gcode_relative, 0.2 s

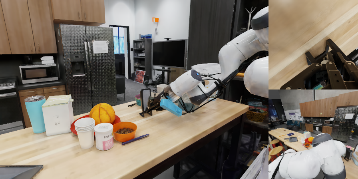R 602 -63 49, 71 25 -66, 28 76 58, 13. Camera -13 530 398, 76 -60 -25, -63 -78 -3

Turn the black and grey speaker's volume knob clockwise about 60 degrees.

G91 G1 X0.1 Y0.5 Z0.2 A-0.4 B0.0 C0.1 S0.0
